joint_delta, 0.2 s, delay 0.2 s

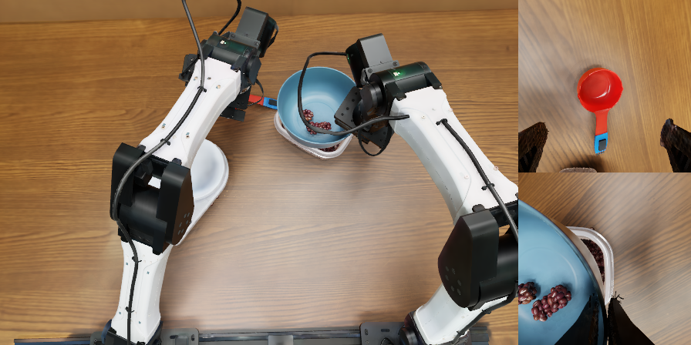R joints 15 105 88 -61 2 50, 388 -159 144, 23 2 -97, -56 -82 -15, 5. L joints -24 132 119 -59 -17 -100, 501 81 118, 40 15 -90, 90 -22 37, 90. Camera 31 28 897, 34 0 -94, -3 -100 -1

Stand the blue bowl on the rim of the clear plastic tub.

R500500500500500500495 L493512513493501493500
